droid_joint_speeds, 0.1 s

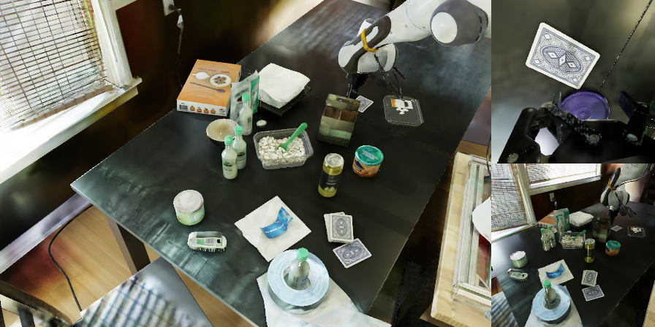R joints -28 51 -12 -97 24 148 -66, 517 -424 19, 6 1 -100, -19 98 0, 88. Camera 356 819 955, 30 -61 -73, -90 -44 0

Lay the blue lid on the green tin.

[0.00, 0.00, 0.00, 0.00, 0.00, 0.00, 0.00, 0.00]
